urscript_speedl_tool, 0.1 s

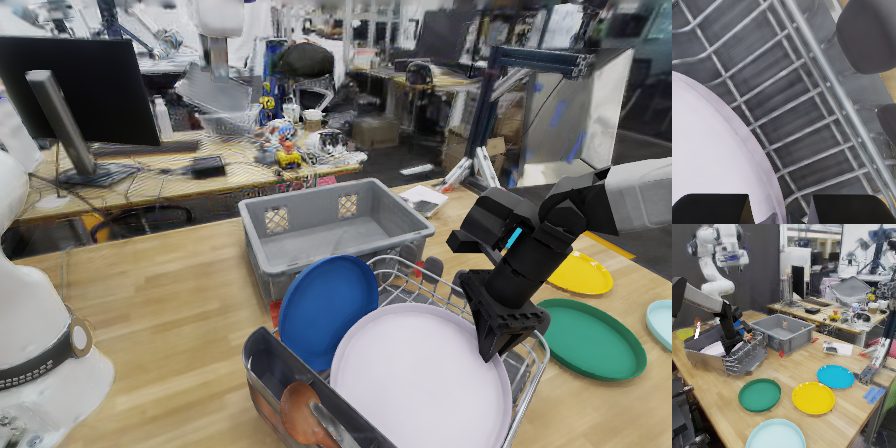R 231 422 301, -23 97 7, 94 20 26, 8. Camera 531, 1 54 84, 100 -2 0

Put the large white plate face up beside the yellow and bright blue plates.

speedl(in_tool([0.011, -0.002, -0.054, 0.15, -0.03, 0.02]), a=5)
rq_move(255)
